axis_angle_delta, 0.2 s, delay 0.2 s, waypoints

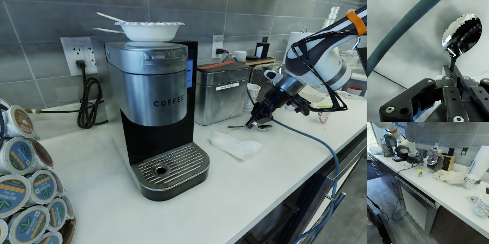R 707 61 19, 31 43 -85, -81 59 0, 7. Camera 347 617 367, 73 -48 -49, -55 -84 1

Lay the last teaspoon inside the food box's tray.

position: -0.5 -0.1 1.5; rotation: -0.39 -0.27 0.88 0.4; gripper: 0.0
